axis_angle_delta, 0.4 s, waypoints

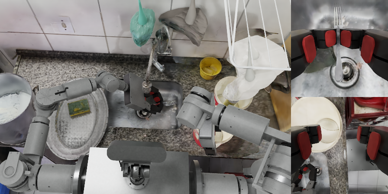R 231 -302 208, 1 -28 -96, -100 8 -4, 106. L 508 -87 -73, 8 -63 -77, -100 -7 -4, 2. Camera -129 -34 1334, 43 2 -90, 6 -100 0

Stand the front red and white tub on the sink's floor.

right position: 0.0 0.0 0.0
left position: -1.5 2.6 2.1; rotation: 0.42 -0.47 -0.78 14.5; gripper: 0.0
